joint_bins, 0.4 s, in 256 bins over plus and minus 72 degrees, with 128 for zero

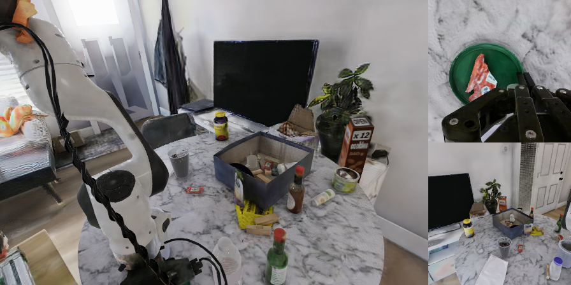R joints 47 41 -43 -156 108 152 -165, 259 -107 15, 0 0 -100, -92 40 0, 4. Camera 170 -426 572, 65 60 -48, 64 -76 -8

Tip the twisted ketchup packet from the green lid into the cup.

132 118 122 123 118 133 134 1
